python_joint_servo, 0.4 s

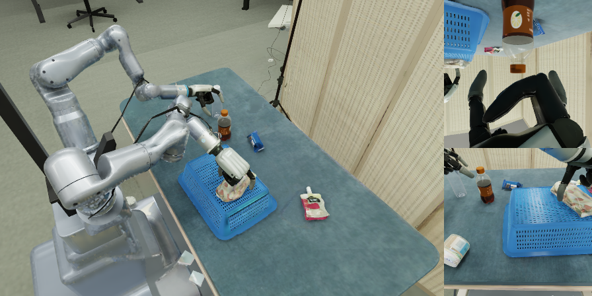R joints 96 -118 60 -42 26 116 -72, 413 -147 139, 32 20 -93, 51 -86 -1, 103, tips -41 70 135, -47 164 138, -44 86 82, -52 85 64, -65 83 51. L joints -64 -74 -8 -96 4 64 4, 530 220 158, 47 -79 -39, 86 51 0, 95, tips 33 68 135, 49 153 142, 48 82 96, 54 78 73, 64 80 57. Camera 89 -647 946, 33 60 -73, 88 -48 0
right.servo_j([1.675, -2.052, 1.055, -0.731, 0.453, 2.030, -1.254])
right.gripper.move(0.103)
right.move_thumb(-0.041, 0.070, 0.135)
right.move_index(-0.047, 0.164, 0.138)
right.move_middle(-0.044, 0.086, 0.082)
right.move_ring(-0.052, 0.085, 0.064)
right.move_little(-0.065, 0.083, 0.051)
left.servo_j([-1.116, -1.300, -0.143, -1.668, 0.066, 1.115, 0.062])
left.gripper.move(0.095)
left.move_thumb(0.033, 0.068, 0.135)
left.move_index(0.049, 0.153, 0.142)
left.move_middle(0.048, 0.082, 0.096)
left.move_ring(0.054, 0.078, 0.073)
left.move_little(0.064, 0.080, 0.057)

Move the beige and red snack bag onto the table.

right.servo_j([1.693, -2.073, 0.967, -0.680, 0.530, 1.970, -1.209])
right.gripper.move(0.097)
right.move_index(-0.047, 0.162, 0.138)
left.gripper.move(0.102)
left.move_thumb(0.033, 0.069, 0.135)
left.move_index(0.049, 0.152, 0.142)
